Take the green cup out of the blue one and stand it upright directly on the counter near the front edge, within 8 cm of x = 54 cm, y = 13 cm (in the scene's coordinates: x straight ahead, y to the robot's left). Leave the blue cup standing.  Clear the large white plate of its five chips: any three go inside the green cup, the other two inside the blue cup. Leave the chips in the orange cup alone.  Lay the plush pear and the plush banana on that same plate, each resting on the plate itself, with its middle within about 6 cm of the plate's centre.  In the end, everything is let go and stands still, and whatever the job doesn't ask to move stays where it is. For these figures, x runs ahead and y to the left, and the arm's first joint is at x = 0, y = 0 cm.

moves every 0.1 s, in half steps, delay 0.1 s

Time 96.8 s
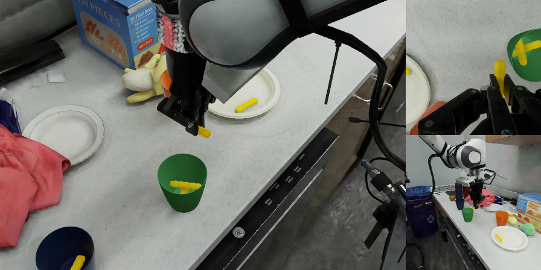C550 R493626356501600497436498423012e595515314

R473502431508506502490
R479502460508506502490
R486500490506506502490
R492498506506504502490
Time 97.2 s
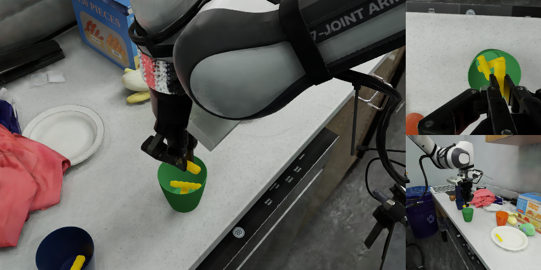C550 R489626342501600498436499423012e595515310

R493498515506504502490
R493498515506504502490
R493496515506504502490
R493496515506504502490
R494498513504504501490
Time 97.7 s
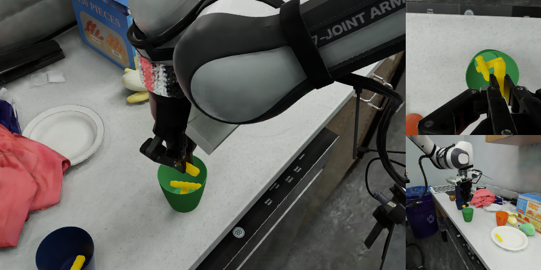C550 R489626342500600499435499424012e595515310

R495498509
R496498505
R497498503
hold
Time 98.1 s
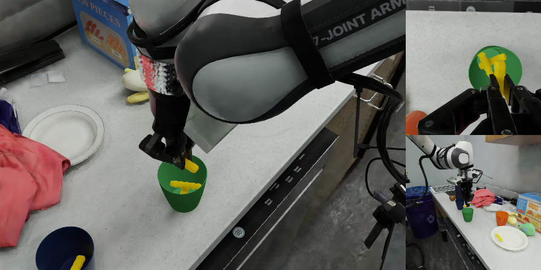C550 R489626343500600500434500425012e595515310

hold
hold
hold
hold
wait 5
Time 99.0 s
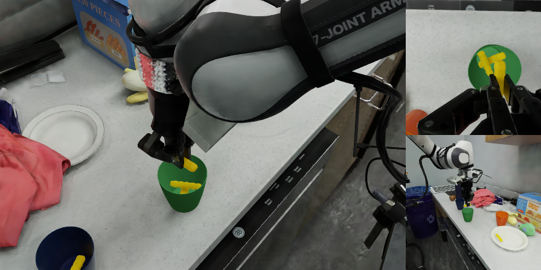C550 R489626343500600500434500425012e595515311

R500516500
R500530500
R500546500
R498552499
R498554499
R500548500
